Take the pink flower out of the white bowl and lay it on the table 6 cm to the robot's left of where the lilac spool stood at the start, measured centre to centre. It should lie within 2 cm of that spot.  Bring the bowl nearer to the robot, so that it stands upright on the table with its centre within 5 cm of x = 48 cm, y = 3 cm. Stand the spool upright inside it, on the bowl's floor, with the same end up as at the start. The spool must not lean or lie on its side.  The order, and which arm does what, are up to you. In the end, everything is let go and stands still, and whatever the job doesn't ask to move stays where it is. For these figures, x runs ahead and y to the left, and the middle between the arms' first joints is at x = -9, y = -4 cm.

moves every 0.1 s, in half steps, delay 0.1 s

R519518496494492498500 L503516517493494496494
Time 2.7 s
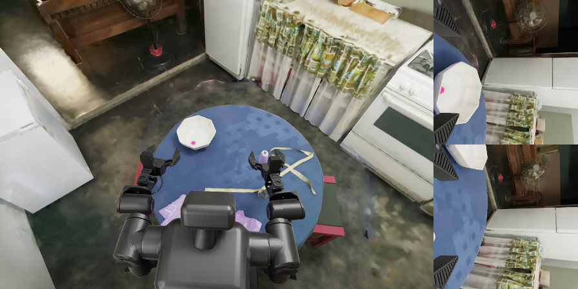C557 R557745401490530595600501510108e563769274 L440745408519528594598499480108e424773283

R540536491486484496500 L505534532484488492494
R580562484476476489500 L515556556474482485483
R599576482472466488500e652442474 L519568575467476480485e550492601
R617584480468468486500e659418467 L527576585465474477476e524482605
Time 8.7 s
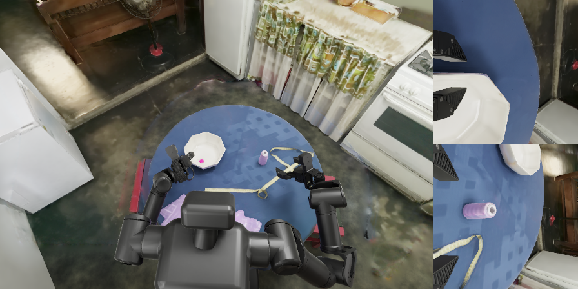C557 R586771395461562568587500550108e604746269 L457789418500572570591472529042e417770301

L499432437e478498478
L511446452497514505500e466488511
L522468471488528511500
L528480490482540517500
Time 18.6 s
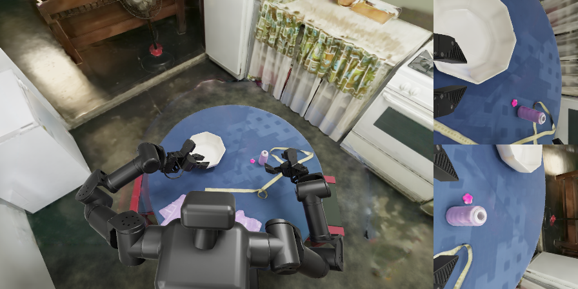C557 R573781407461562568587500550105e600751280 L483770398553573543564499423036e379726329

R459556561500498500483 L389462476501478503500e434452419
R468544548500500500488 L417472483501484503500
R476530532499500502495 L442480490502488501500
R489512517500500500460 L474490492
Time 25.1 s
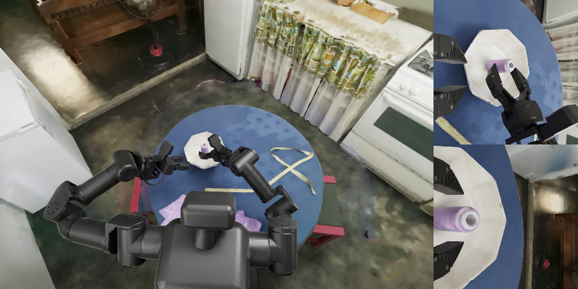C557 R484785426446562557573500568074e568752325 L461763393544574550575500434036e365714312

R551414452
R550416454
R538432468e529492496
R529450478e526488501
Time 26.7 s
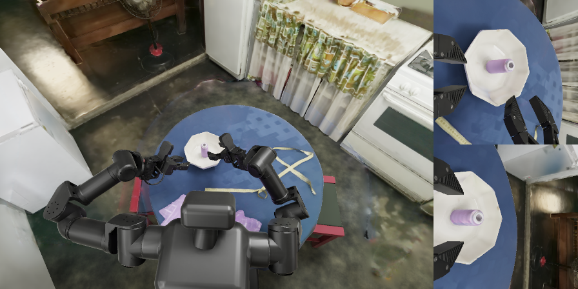C557 R496765414446562558573500568074e577751322 L461763393545574550575500434036e365714312

hold
hold
hold
hold
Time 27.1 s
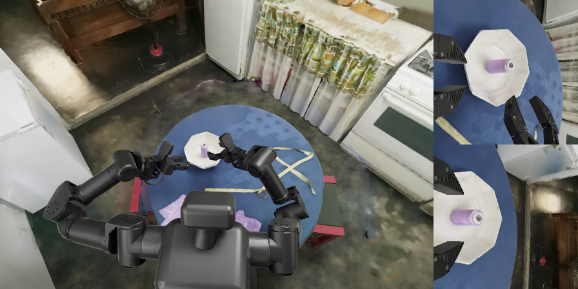C557 R496765414446562558573500568074e577751322 L461763393545574550575500434036e365714312

done
